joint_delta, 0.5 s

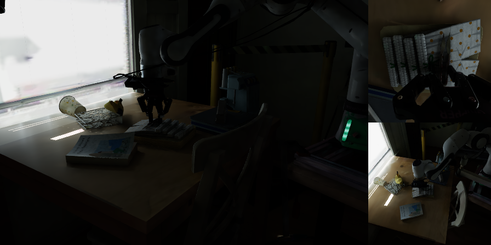R joints 27 50 20 -81 -20 127 115, 533 483 62, -1 -2 -100, 88 48 -2, 36. Camera -438 1104 449, 75 -58 -33, -62 -79 0

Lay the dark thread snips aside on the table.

R501507499500498521497499
